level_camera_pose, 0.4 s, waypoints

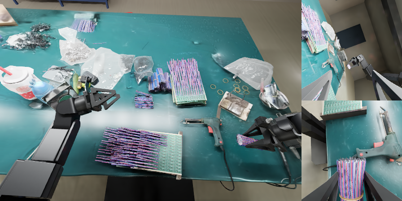R 375 503 119, -56 82 -7, 16 20 97, 40. L -122 424 265, 95 -12 30, 0 -94 -35, 67. Base. Camera 651, 2 87 50, 100 -3 0
R594626280444582493516520597040 L469606316595488530500406465067 B500500500

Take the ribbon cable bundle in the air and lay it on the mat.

R604637274460592503509501600009 L469606316594488531500406465068
